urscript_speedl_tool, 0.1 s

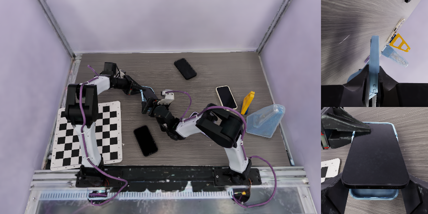R -68 881 510, -34 22 91, 85 49 19, 75. L -111 882 595, 78 56 27, 39 -77 50, 10. Camera 953, -2 87 48, 100 2 0

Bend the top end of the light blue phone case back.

speedl(in_tool([0.028, -0.001, -0.012, -0.01, -0.48, -0.03]), a=5) # right
rq_move(89) # right
speedl(in_tool([-0.001, 0.004, 0.000, 0.02, -0.01, 0.32]), a=5) # left
rq_move(255) # left
